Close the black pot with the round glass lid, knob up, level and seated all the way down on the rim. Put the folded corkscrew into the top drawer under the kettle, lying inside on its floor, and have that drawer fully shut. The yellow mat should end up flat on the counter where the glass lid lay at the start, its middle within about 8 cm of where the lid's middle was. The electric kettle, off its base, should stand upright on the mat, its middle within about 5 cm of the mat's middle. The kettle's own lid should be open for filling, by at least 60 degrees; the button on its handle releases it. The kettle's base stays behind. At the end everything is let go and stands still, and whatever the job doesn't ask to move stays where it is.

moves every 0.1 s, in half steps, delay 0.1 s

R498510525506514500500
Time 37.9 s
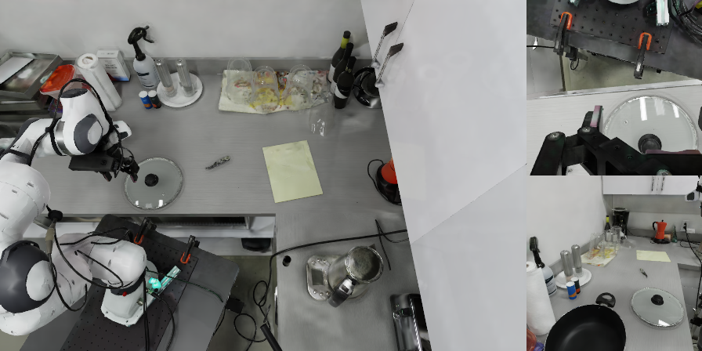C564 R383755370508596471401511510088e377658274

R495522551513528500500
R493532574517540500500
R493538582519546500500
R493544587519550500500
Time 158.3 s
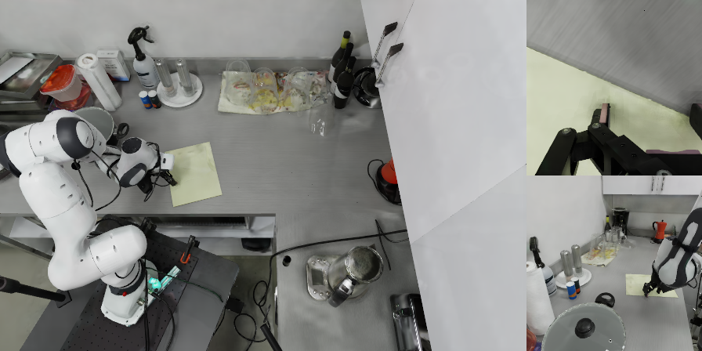C564 R396834413514598512434501575076e365677358

R440510507499506502500
R450508510500506500500
R459510513502506501500
R465514515
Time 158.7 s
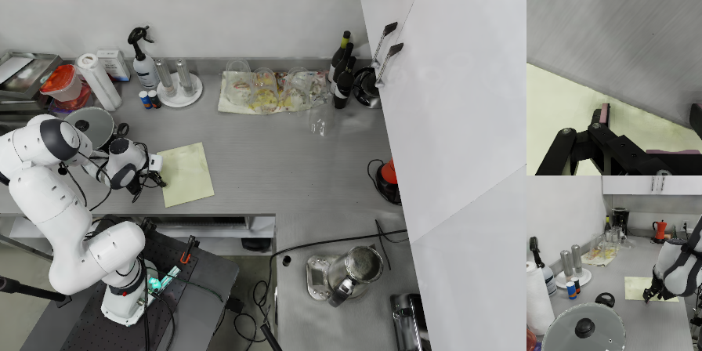C564 R385834411513599510434501575076e358676354

R473514518
R476514519
R478512520
R478514520
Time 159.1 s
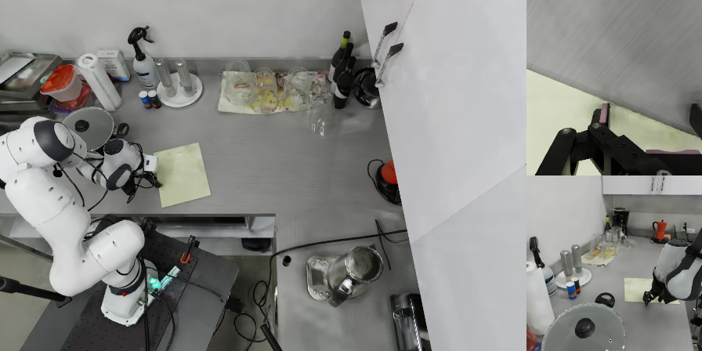C564 R381834411513599510434500575076e355676353

R478514520
R481514519
R485516520
R488516521
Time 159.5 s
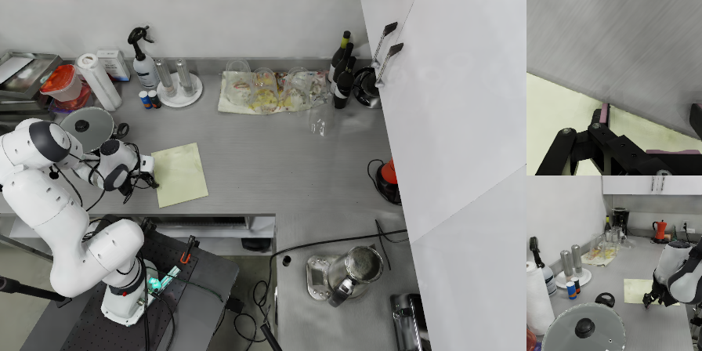C564 R378834411513599511434500575076e354677352

R495516521
R497516522
R498516523
R498518523
R498518523
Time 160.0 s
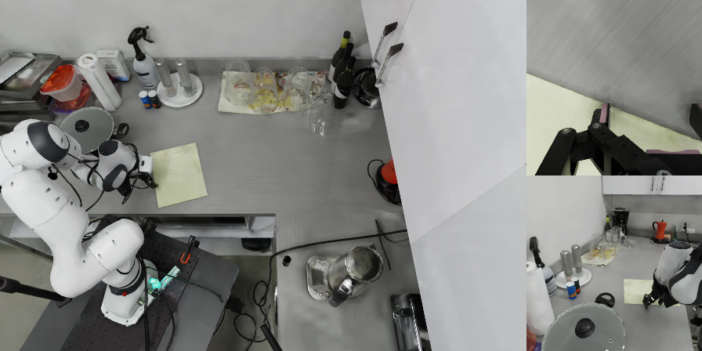C564 R377834410513599511434500575076e353677351

R500500500500500500500
hold
hold
hold
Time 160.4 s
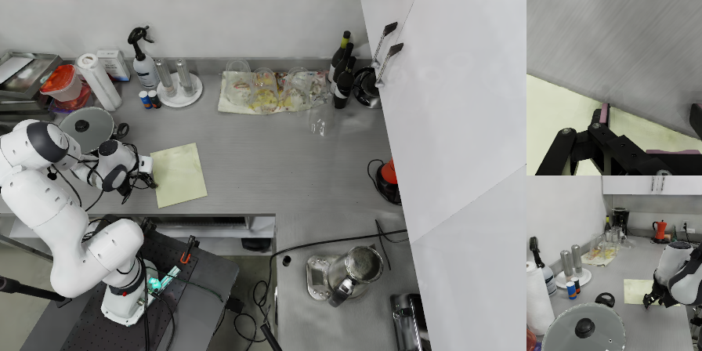C564 R377834410513599511435500576076e353677351

hold
R502500505
R502500505
R502500505
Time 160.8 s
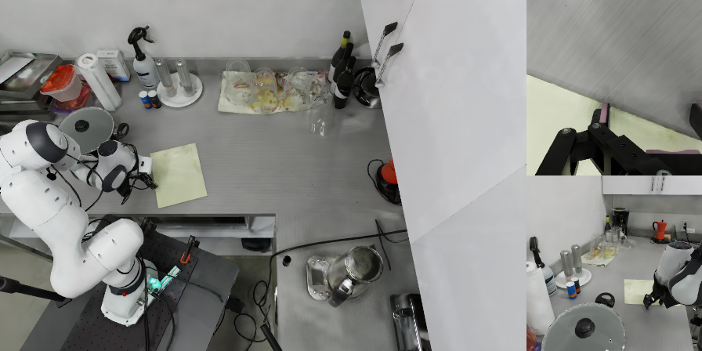C564 R377834410513599511435500576076e352677351

R501500504
R500500506
R500500506
R500500506
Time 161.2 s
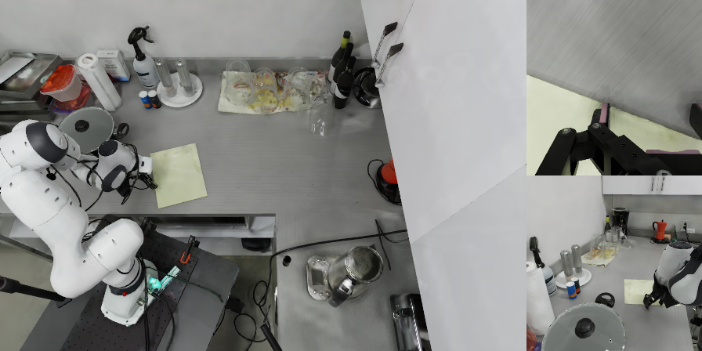C564 R377834410513599510435500576076e352677351

R502500507
R502500507
R502500507
R502500507
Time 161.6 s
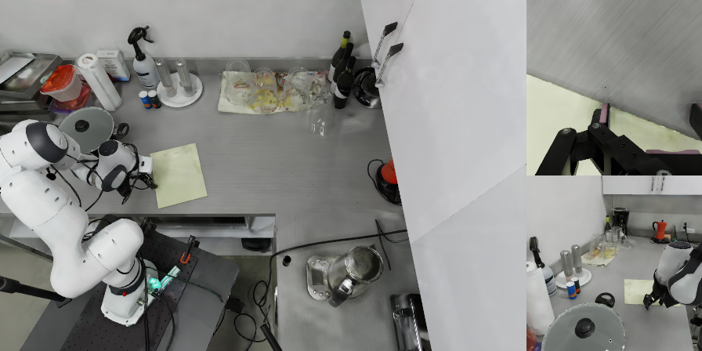C564 R377834410512599510434500576076e352677351

R502500507
R501500504
hold
hold
hold
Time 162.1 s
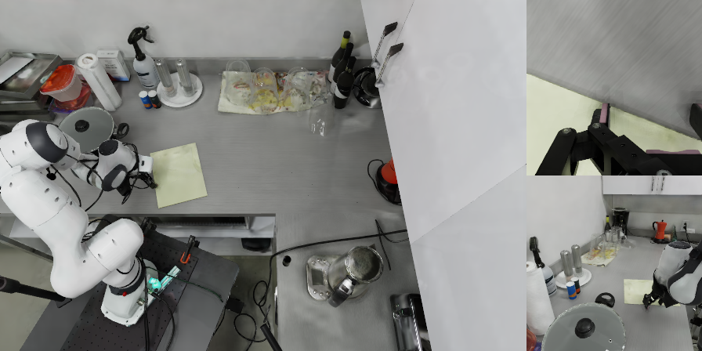C564 R377834410513599511434500575076e352677351

R517484506
R533468509
R559470518
R574474526500500500500
R581480528
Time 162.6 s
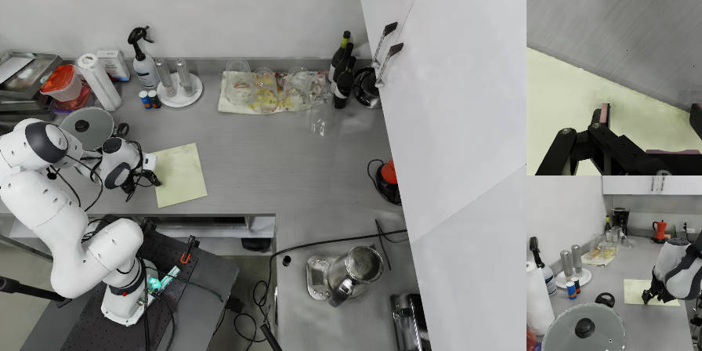C564 R383832413515598511435501576076e353676351

R588486533
R592488534
R591490536499500504500
R581502530
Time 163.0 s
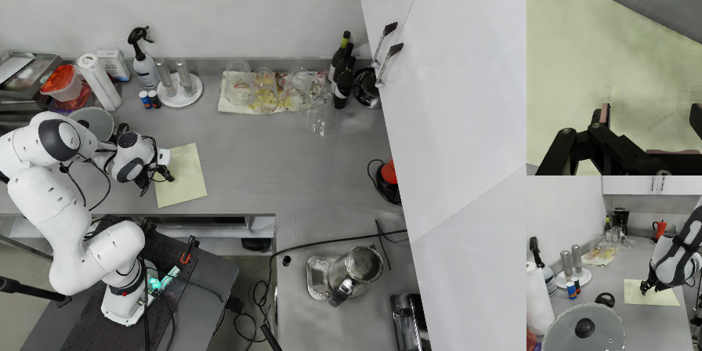C564 R398831418515598512436501577076e360677355

R569514522
R540516512
R515516505
R497510503
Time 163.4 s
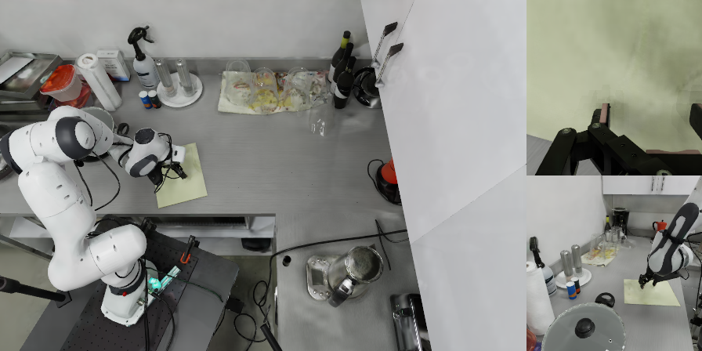C564 R409831421514598511437500578076e367678360

R487504502
R487502502
R491500501
R496498501
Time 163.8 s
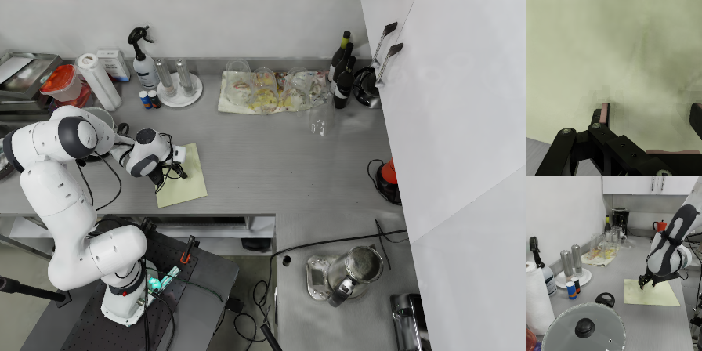C564 R409833421514598511436500577076e367679361

hold
hold
hold
hold
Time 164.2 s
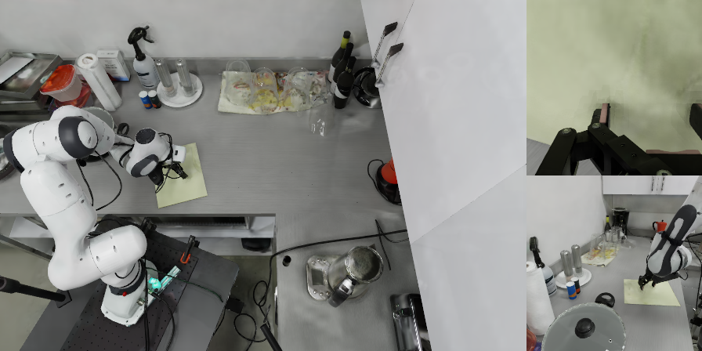C564 R408833421513599511435501576076e368679361

R498496499
R496496499
R496496499
R498496499
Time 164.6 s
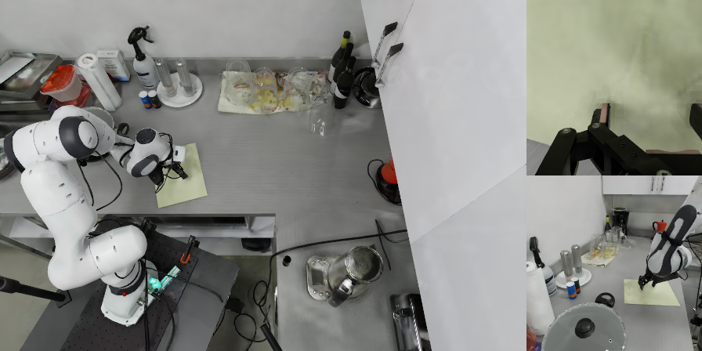C564 R408833421513599511436501577076e368679361

R500496500
R501496498
R501496498
R501498496
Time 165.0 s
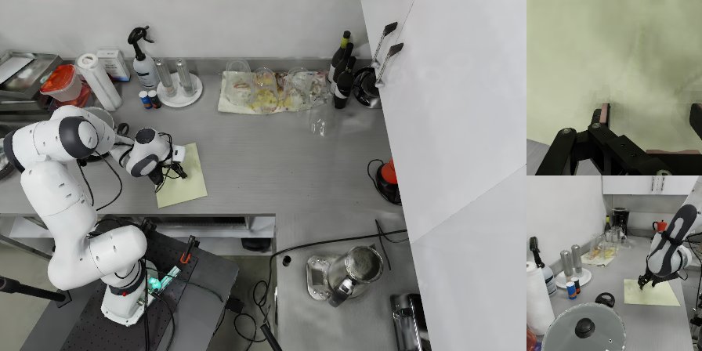C564 R408833422513598511436500577076e368678361

R501500496
R502500494
R501500496
hold
hold
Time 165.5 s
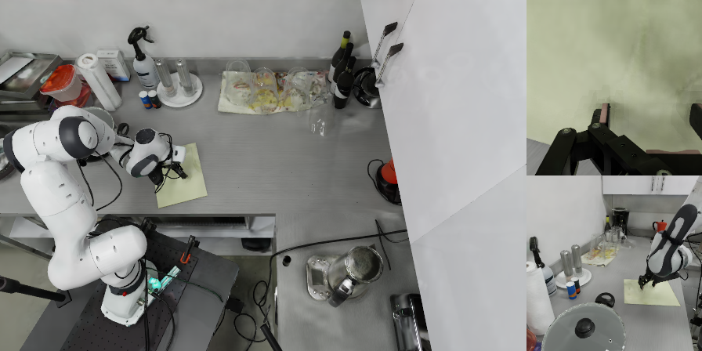C564 R408832421513598511436500577076e368678361

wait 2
R500504500
R500512500
R500520500
R500526500
R502526501
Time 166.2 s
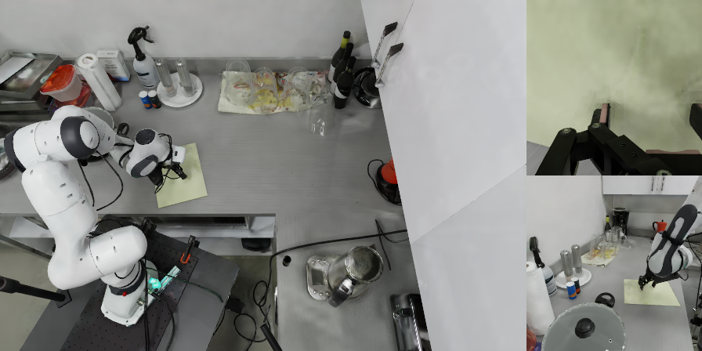C564 R408833421513599511436500577076e369678361

R504526501
R506526502
R508528503
R497528503
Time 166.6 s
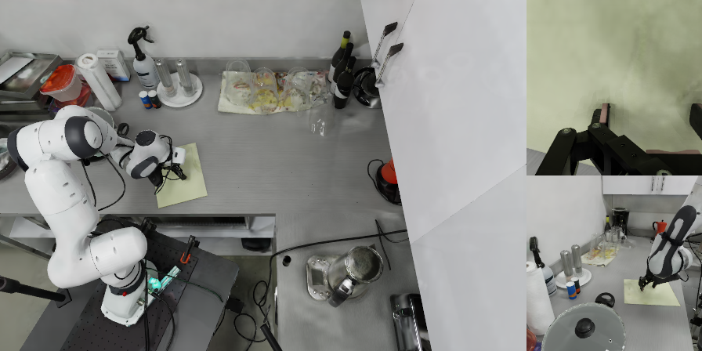C564 R407834421512599511436499577076e370679362

R489528501
R475528498
R466530495
R452530492
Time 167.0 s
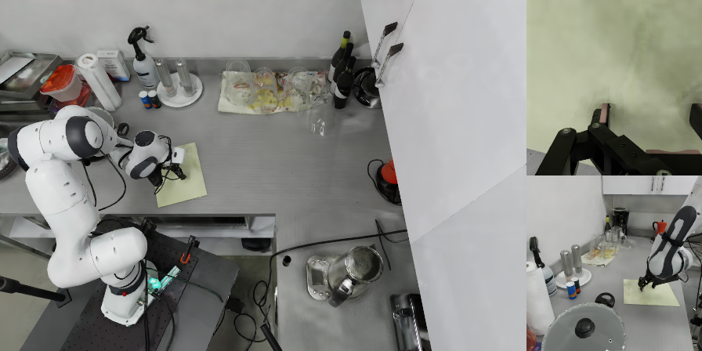C564 R406834421513598512436499577076e370679362

R443530489
R438530485
R436528482
R438532478
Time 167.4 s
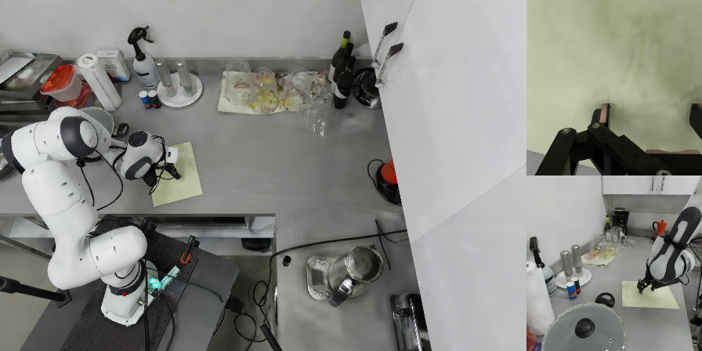C564 R400834422513598513435498576076e367679360

R438530477494504498500
R443532476494504500500
R449530476494504500500
R458526479494504500500
